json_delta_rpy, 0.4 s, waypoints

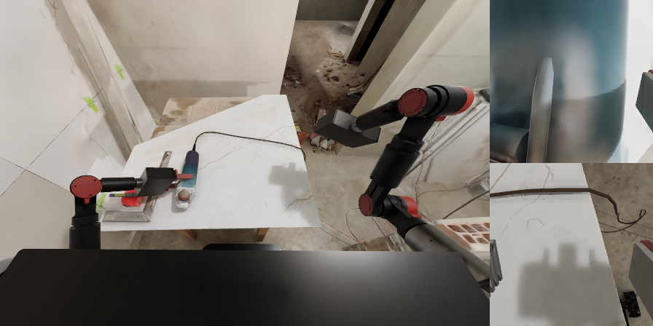R 521 -280 202, 49 13 -86, -23 -94 -27, 60. L 430 234 47, 39 -70 -60, 9 -62 78, 70. Base. Head 0 56. Camera 110 -2 643, 57 0 -82, 1 -100 1

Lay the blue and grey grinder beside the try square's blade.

{"right": {"position": {"x": 0.2, "y": -0.2, "z": 0.1}, "rotation": {"roll": 0.2, "pitch": -0.3, "yaw": 0.2}, "grip": 0.86}, "left": {"position": {"x": -1.4, "y": 15.3, "z": 14.2}, "rotation": {"roll": 0.1, "pitch": 0.0, "yaw": -0.4}}, "head": {"pan": 0.0, "tilt": -0.1}}
